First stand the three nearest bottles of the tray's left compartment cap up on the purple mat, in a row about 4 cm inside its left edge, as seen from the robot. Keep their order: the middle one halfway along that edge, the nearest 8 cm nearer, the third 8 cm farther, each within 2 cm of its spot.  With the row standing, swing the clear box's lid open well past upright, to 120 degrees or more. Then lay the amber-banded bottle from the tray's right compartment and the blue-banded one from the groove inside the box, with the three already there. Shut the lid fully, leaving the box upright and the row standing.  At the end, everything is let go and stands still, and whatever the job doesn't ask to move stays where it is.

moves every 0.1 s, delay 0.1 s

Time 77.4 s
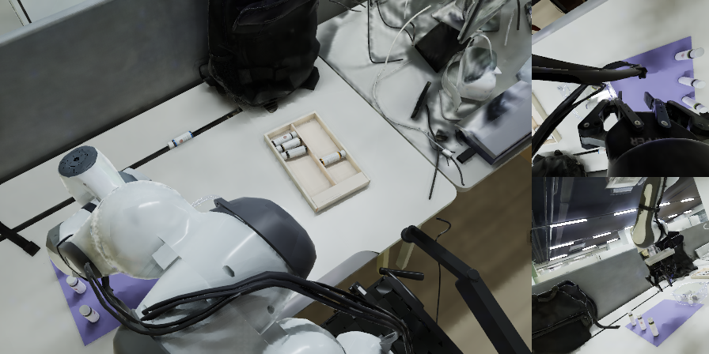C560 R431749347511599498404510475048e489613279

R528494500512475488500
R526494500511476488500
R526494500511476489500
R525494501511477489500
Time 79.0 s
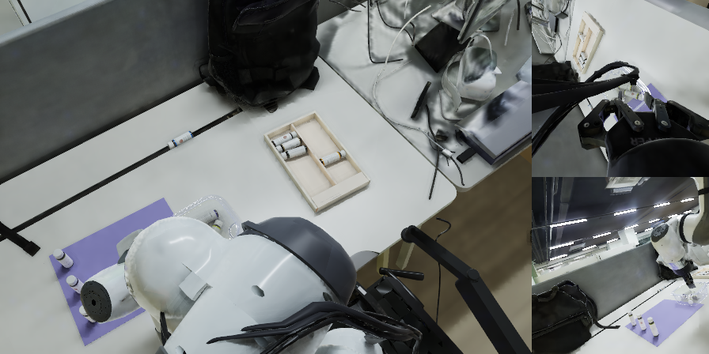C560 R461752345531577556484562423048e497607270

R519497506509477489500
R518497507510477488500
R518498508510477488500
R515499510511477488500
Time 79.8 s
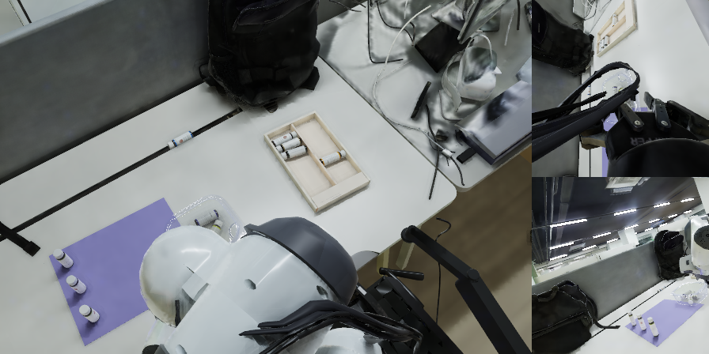C560 R473756344517563576534568435048e497607271

R497508517506494498500
R495506517506495499500
R494505518506496499500
R492505518506496499500
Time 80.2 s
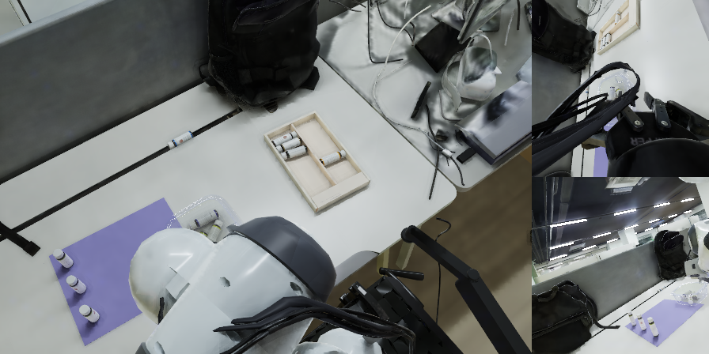C560 R476760345515562577539568438048e492609272

R492506518506495499500
R491503517506496500500
R490501516505497501500
R489499515505498501500
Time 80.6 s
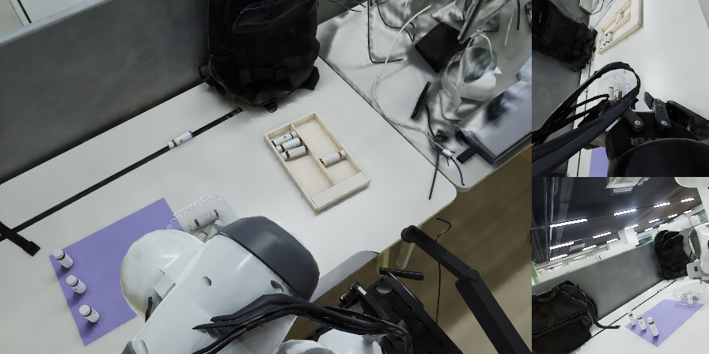C560 R477762346514561578542568440048e489611272

R488497514505498501500
R489497513505498502500
R489497513504498502500
R491498511504498501500
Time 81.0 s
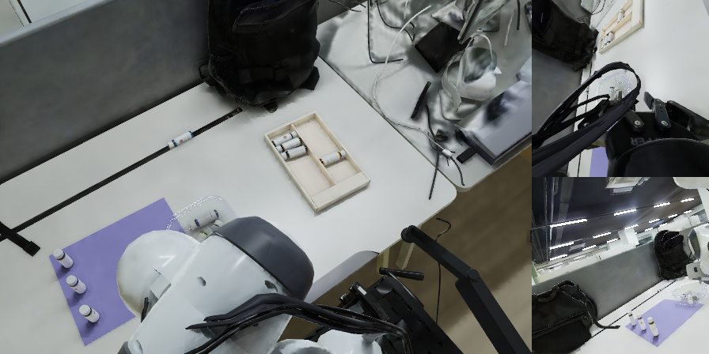C560 R476762347514559579542569441048e488611272

R494499507
R497500504
hold
hold
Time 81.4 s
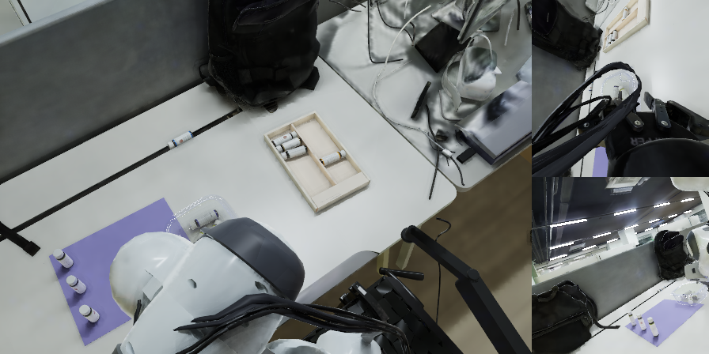C560 R474762349512557581542571444048e486612272

hold
hold
hold
R501499499
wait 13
R498500503
R495501506
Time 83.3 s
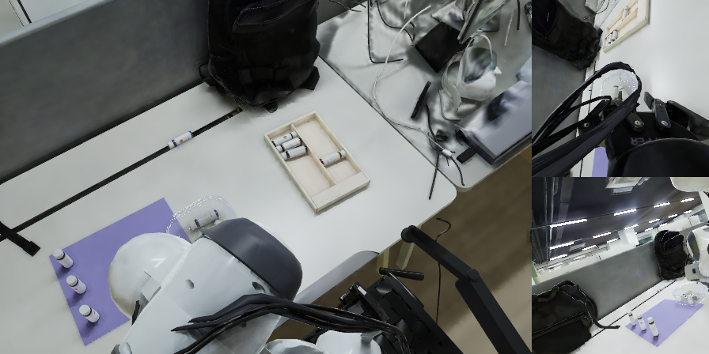C560 R474762349512557581542571444048e486613272

R496501506
R494502508
R493504510
R493505510
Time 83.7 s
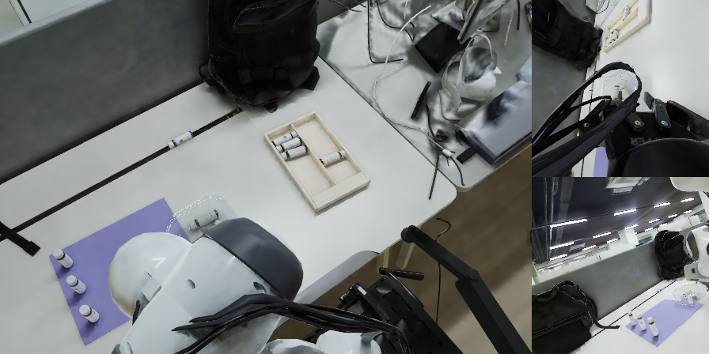C560 R473761350512557582542572444048e486613272

R493506510
R493507509
R493508509
R494509509
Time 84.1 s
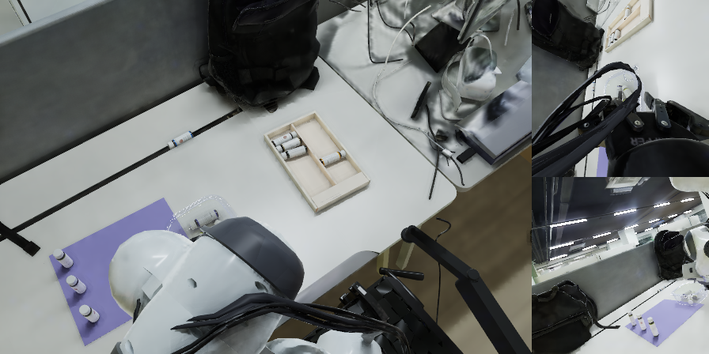C560 R472760352511556582541573445048e486613273

R495510507498500498500
R496511505497499498500
R497511504497499497500
R497511504497499497500
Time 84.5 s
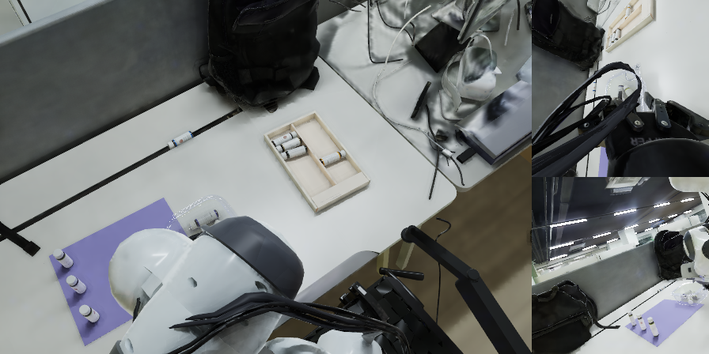C560 R471760353511556582540573445048e486613273

R497510504498499497500
R497509504
R498508502
R499506501
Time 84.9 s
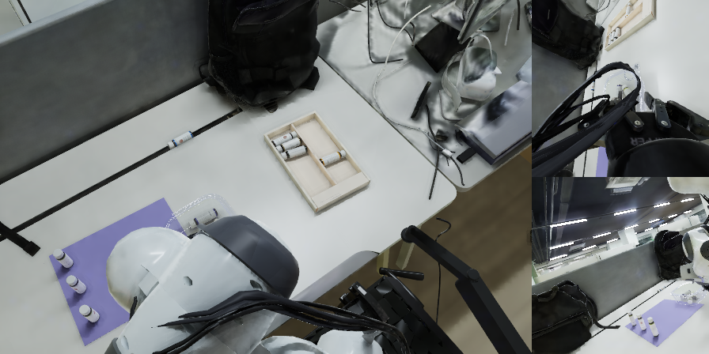C560 R470762354512557581542571444048e484614274

R500502500
hold
R501497499
R501497499
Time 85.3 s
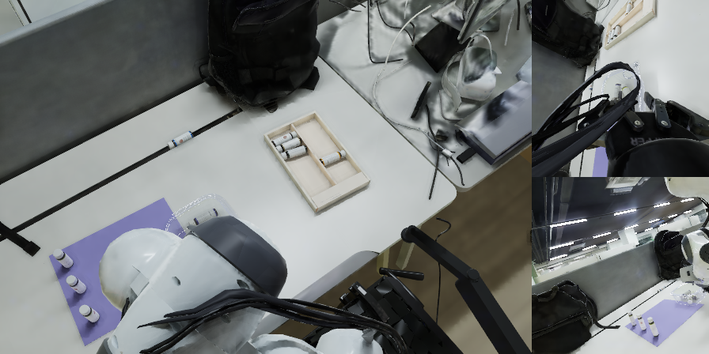C560 R470764354512557581543571444048e482615274

R501497499
R501497499
R501497499
R501497499
R501497499
R501497499
R501497499
R502498498
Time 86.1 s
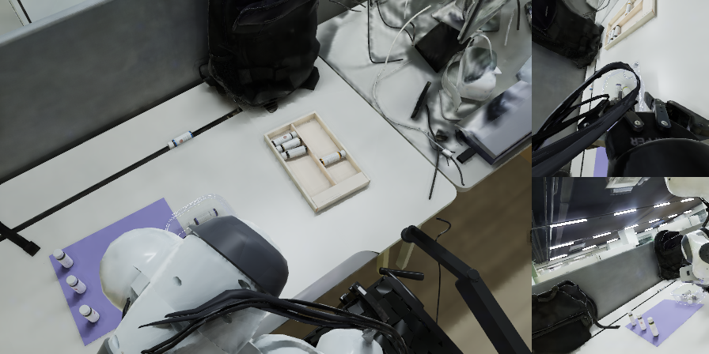C560 R470763354512557581543571444048e482615274

R502499498
R502499498
hold
hold
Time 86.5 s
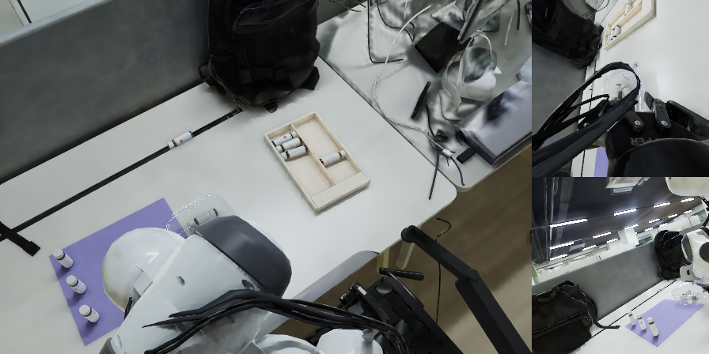C560 R470763354512557581542571443048e483615274

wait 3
R500498502
R499496502
R499494503
R499493503
R499492503
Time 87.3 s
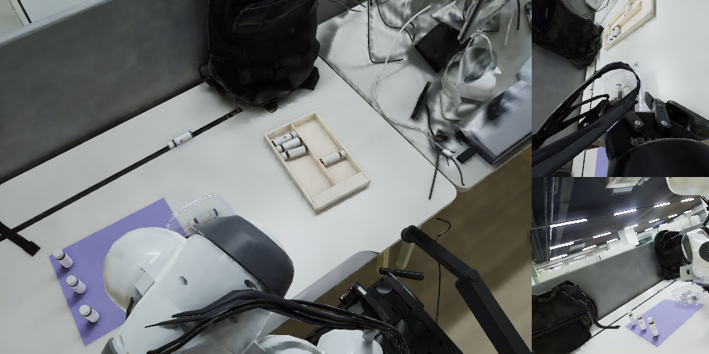C560 R470762354512557581542571443048e484614274

R500492503
R499491503
R499489504
R499488504
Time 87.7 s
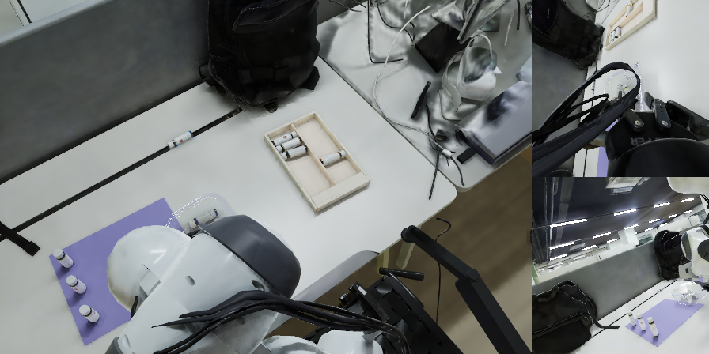C560 R469761354512557581542571443048e485613274

R499486504
R499486504
R498486504
R498485505
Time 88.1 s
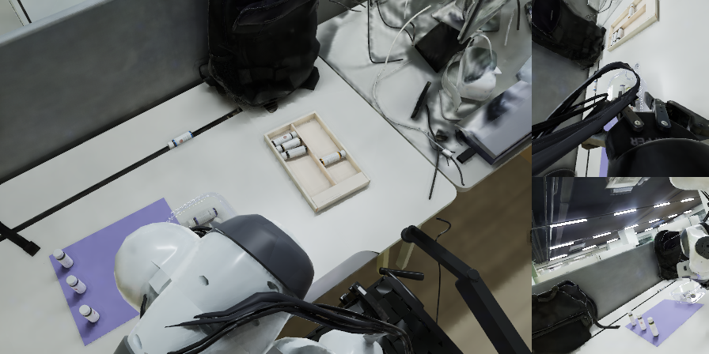C560 R469758355512557581542571444048e488611273

R497484506
R498487505
R499491503
R501495501
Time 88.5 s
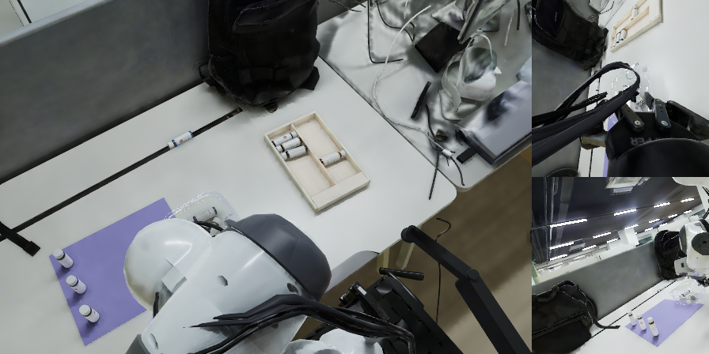C560 R468754356512557581542571444048e491610273

R501498501
hold
hold
hold
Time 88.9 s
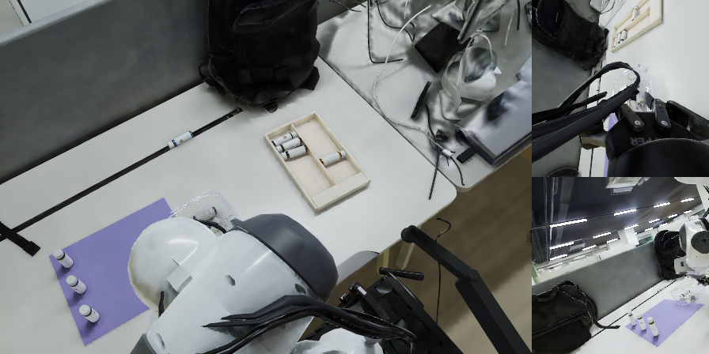C560 R468753356512557581542571444048e493609273

hold
hold
hold
R496493506498501496500
R493487511496502492500
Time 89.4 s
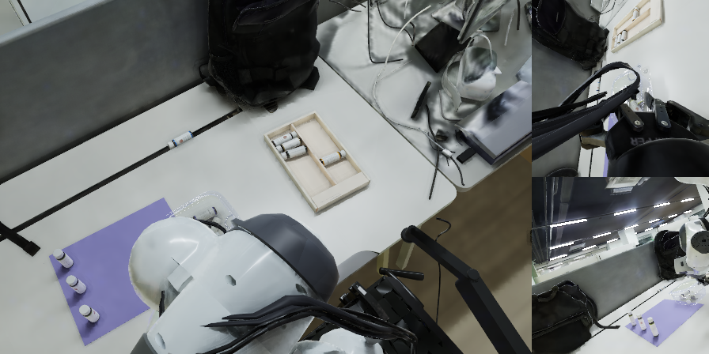C560 R468753357513557581543571444048e493609273

R480476518492500487500
R468468522489498484500
R460467524488496483500
R457471523487495482500
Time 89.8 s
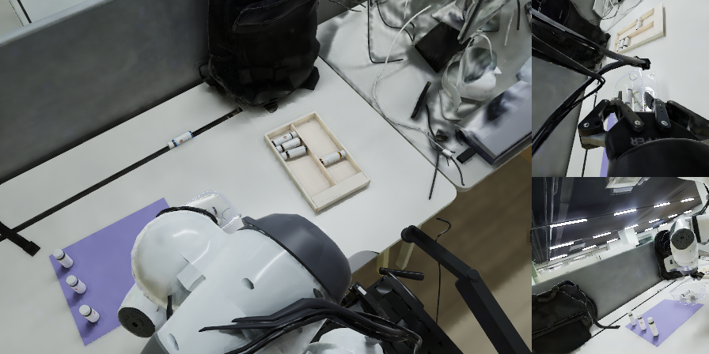C560 R464746361523560576551559438048e496608272

R465481517490495486500
R464487517489494484500
R464490518489494482500
R471495516492495485500
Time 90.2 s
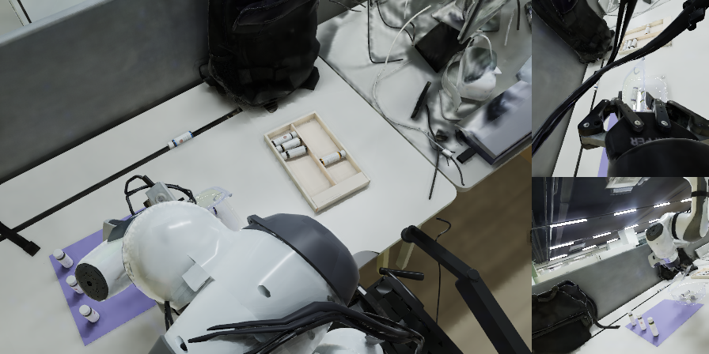C560 R454737366529566569562542434048e497607272

R467499520492495484500
R466503523490494481500
R462508527489493478500
R459511530488491477500
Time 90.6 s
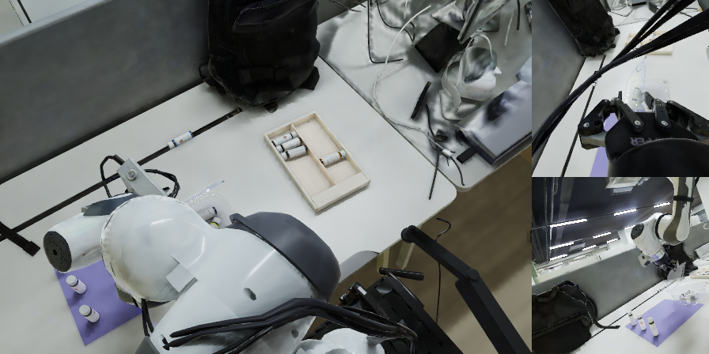C560 R448733370535569564570527433048e494609272

R460519530488490477500
R463525529487490477500
R467530526486489478500
R470533525486488478500
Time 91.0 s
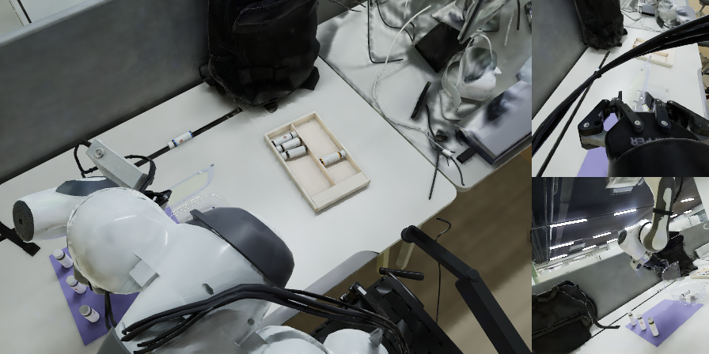C560 R439732378544569557580499440048e482616277

R474536522486487479500
R477537520486487480500
R478541519485487481500
R479543518484486482500
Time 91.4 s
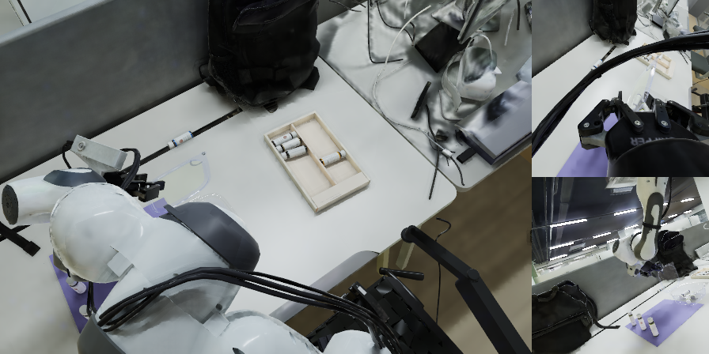C560 R434737385550568554585474454048e474625283

R479549518483486484500
R479553517483485484500
R481558514482485486500
R482562511482485487500
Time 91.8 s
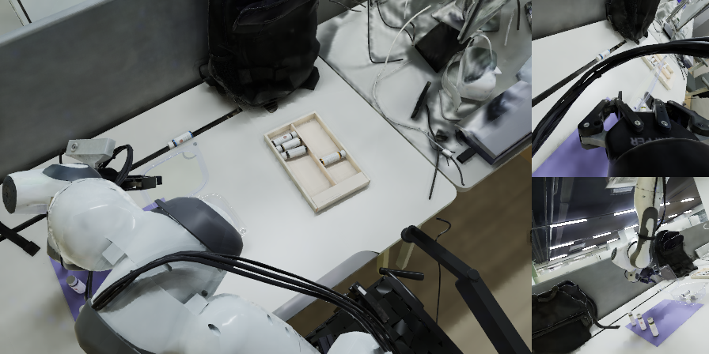C560 R430745390553569550585454474048e469634289

R485563504482486490500
R488560500484487492500
R490555496486489494500
R490543495490493497500
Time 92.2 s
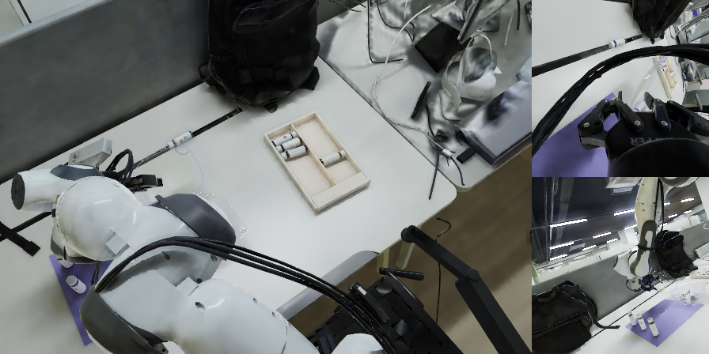C560 R428757393553572546582442495048e467642295

R491539493492494499500
R491536491494495500500
R493536490495496501500
R494535489495497501500
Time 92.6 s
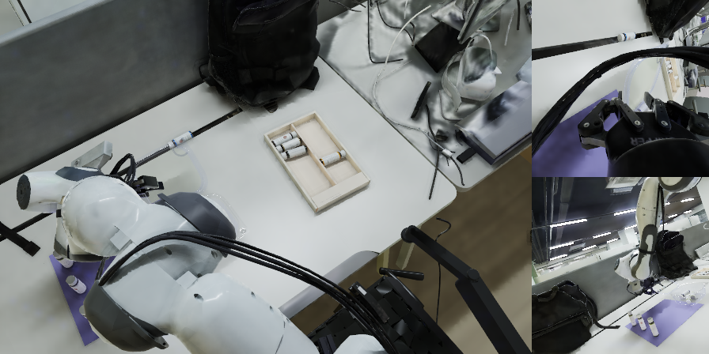C560 R428762393552573544580440505048e466645298

R496535489495497501500
R497534488496497500500
R497534487496497500500
R497534486496497500500
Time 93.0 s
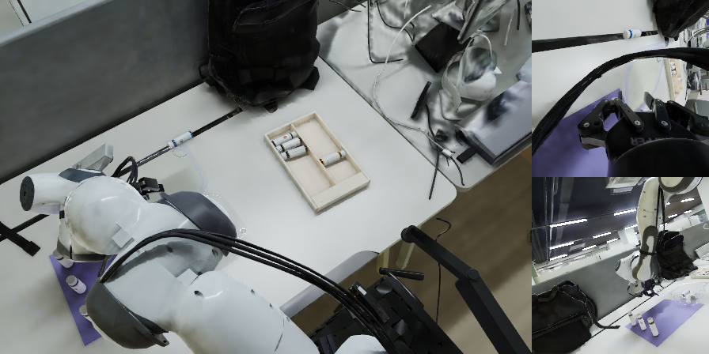C560 R428765392551575543580440509048e466646299

R497531487496498501500
R498528489497499501500
R498526490
R498525490
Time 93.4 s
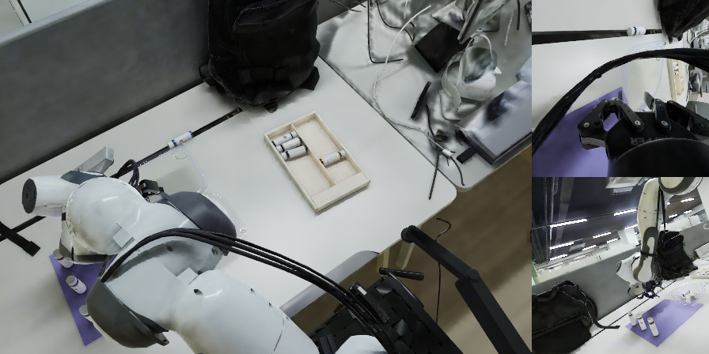C560 R427767391550575542579440512048e466647299

R497524490
R497524489
R498522491
R499515494
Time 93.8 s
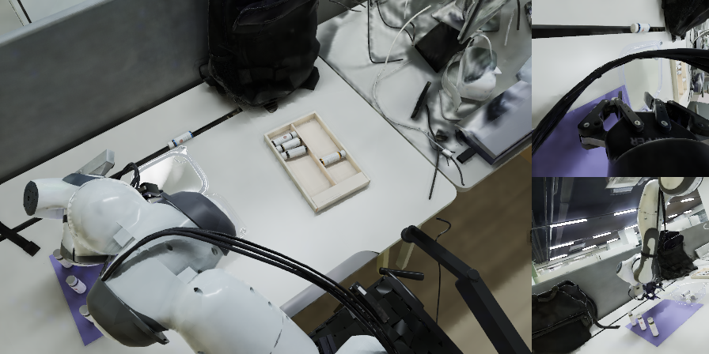C560 R427771390550576541579441514048e466648299

R499508498
hold
R498497502
R498496502
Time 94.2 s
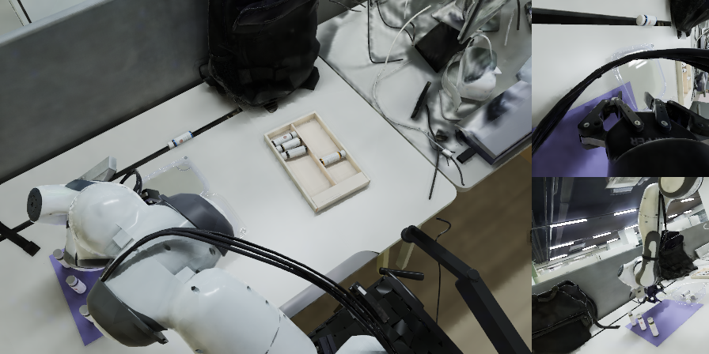C560 R427775388550577541580441514048e465650300

R499496502
R500497501
R501498500
hold
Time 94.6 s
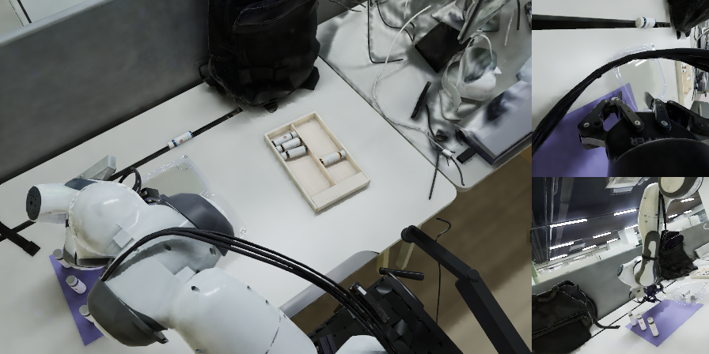C560 R427774389549577541580442513048e465650300

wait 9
R496491496
R491484492
R487477489
R484473487
R503464493500506503500
